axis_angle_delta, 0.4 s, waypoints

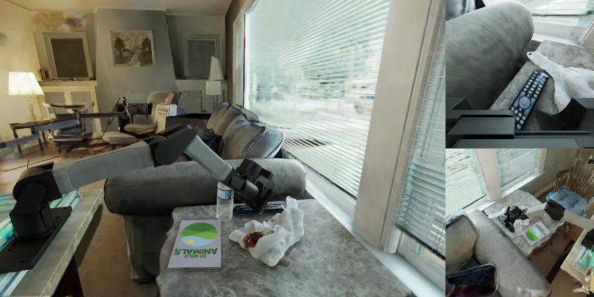R 610 240 25, 65 44 -62, 45 -88 -15, 74. Camera 281 -484 504, 25 93 -28, 97 -26 0

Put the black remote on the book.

position: 0.4 -0.2 -0.5; rotation: -0.31 -0.59 -0.75 1.6
